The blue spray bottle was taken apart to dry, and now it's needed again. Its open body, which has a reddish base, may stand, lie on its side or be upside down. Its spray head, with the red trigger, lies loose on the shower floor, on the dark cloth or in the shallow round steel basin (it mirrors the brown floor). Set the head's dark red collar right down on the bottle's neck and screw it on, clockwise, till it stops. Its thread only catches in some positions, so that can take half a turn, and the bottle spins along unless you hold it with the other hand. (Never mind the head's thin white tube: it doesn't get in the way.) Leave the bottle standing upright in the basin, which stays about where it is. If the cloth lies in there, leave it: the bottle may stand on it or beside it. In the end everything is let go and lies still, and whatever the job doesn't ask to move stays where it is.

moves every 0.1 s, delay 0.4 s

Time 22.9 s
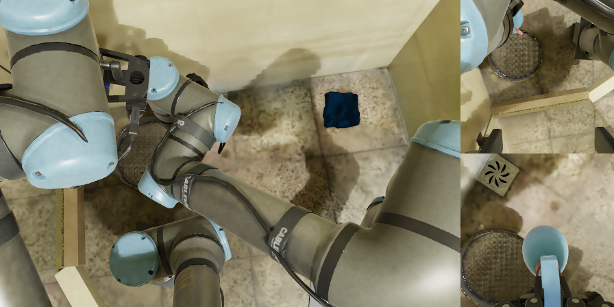C575 R452713320499600500565501424016 L432634299474596496500496400087

R436537511 L484489497502498507500
R444536509 L486491498501498506500
R455535507500501500490 L488493499501499505500
R475529504 L493496499500500503500
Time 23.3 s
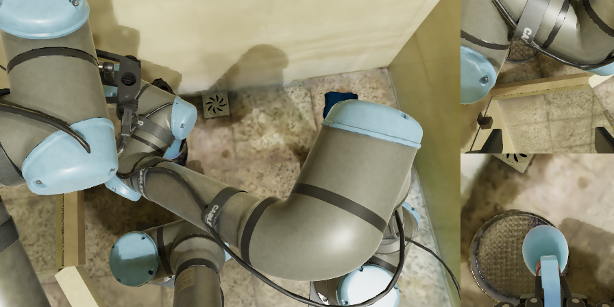C575 R430726324499600500564500423016 L426630299465594497502498400087

R488525502 L497498499
R498517500
R499514500
R499508500
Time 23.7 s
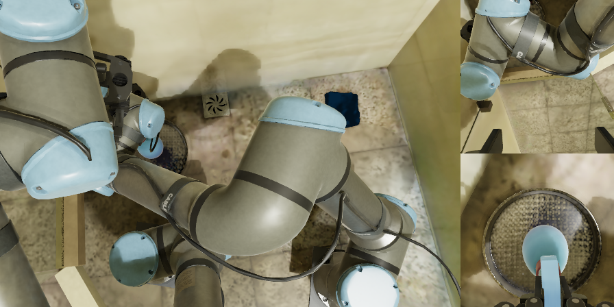C575 R411739327500600500562500422016 L421627298458591498504500400087

R500504499
hold
hold
hold
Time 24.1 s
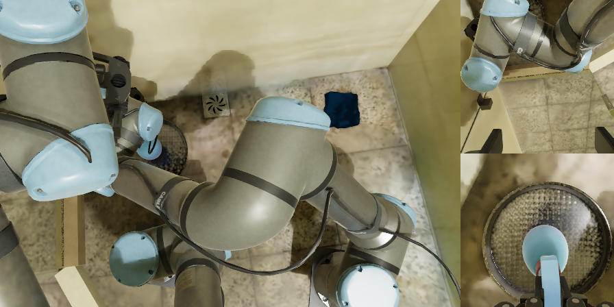C575 R410745328500600500562500422016 L421627298458591498504500400087

hold
R499501500
R499502500
R500503500
R500504500
R500503500
R500504500
R500503500
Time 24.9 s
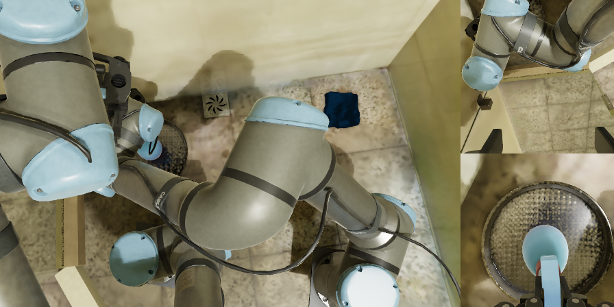C575 R410745327500600500562500422016 L421627298458591498504499400087

R500504500
R501504500
R501505500
R501504500
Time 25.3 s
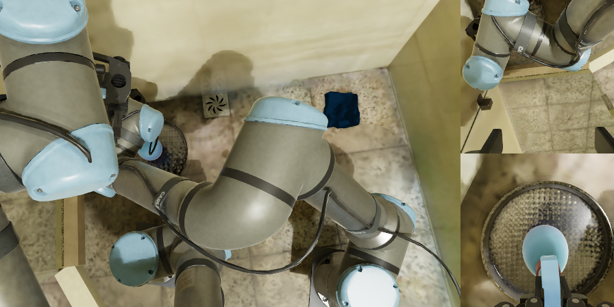C575 R410746327500600500562500422016 L421627298458591498504499400087

R500504500
R501504500
R501504500
R501503500
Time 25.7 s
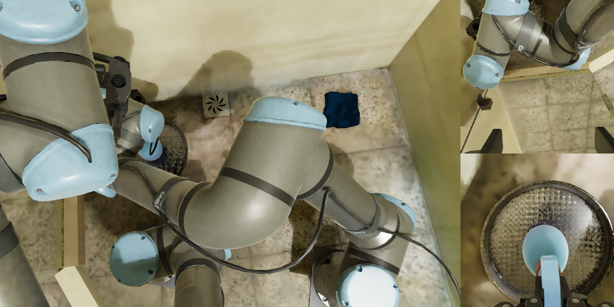C575 R410747328500600500562500422016 L421627298458591498504499400087

R500500500
hold
R500499500
hold
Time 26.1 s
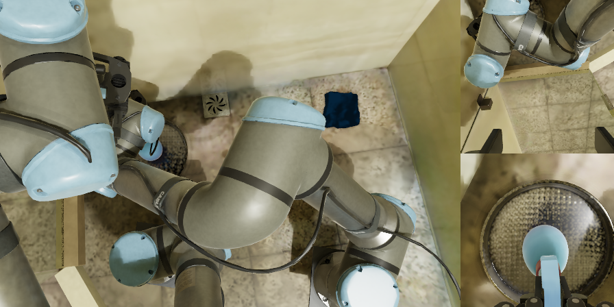C575 R409748328499600500562501422016 L421627298458591498504499400087

R500499500500500500529
R500499500500500500530
R500498500500500500529
R500497500500500500520
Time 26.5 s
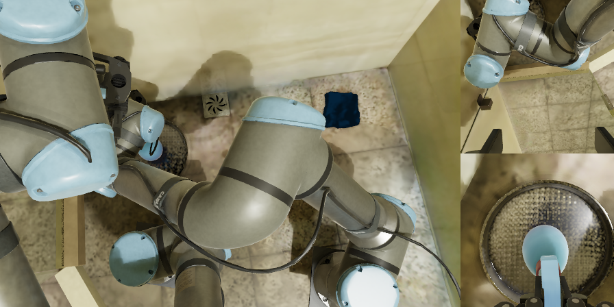C575 R410748328500600500562500422016 L421627298458591498504499400087

R500493500500500500508
R500490500
R500478500
R500468500
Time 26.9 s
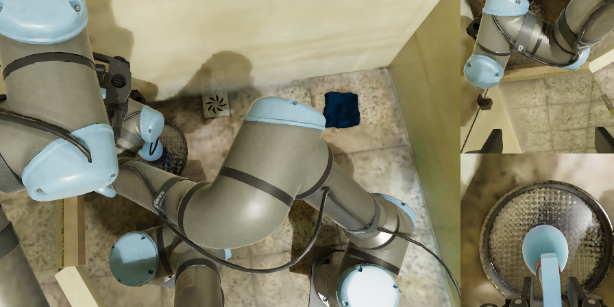C575 R410747327500600500562500422042 L421627298458591498504499400087

R499455500
R500451500
R500459500
R500471500
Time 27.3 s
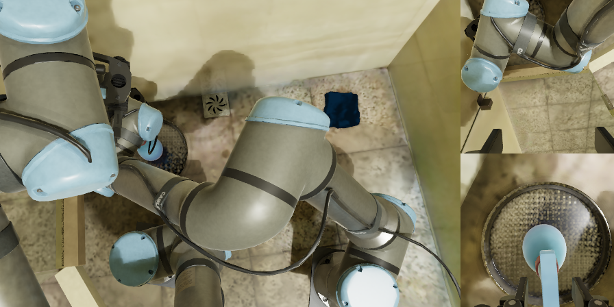C575 R410743327500600500562500422046 L421627298458591498504499400087

R500487500
R500494500
R500499500
hold
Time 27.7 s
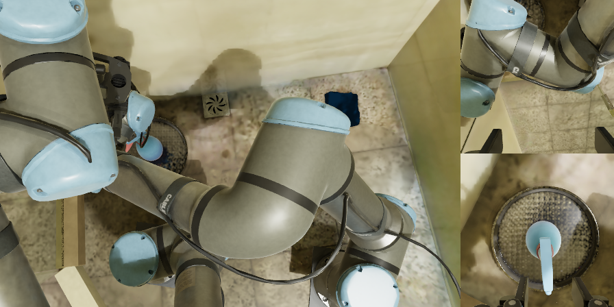C575 R410727327500600500562500422046 L421627298458591498504499400087

hold
hold
hold
hold
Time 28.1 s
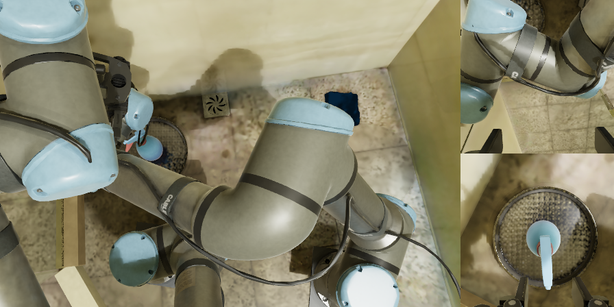C575 R410725327500600500562500422046 L421627298458591498504499400087

hold
hold
hold
hold
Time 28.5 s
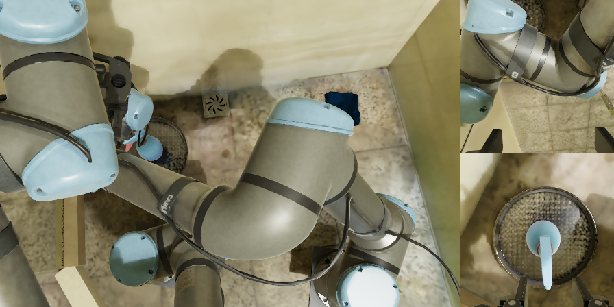C575 R410725327500600500562500422046 L421627298458591498504499400087

hold
hold
hold
hold
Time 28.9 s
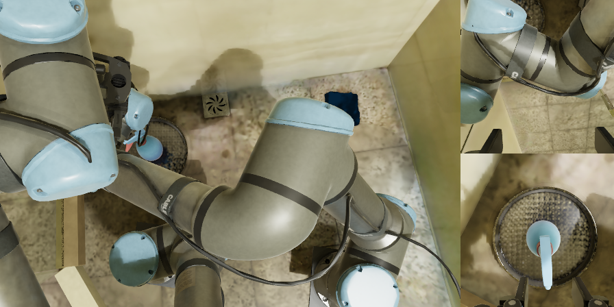C575 R410725327500600500562500422046 L421627298458591498504499400087

done
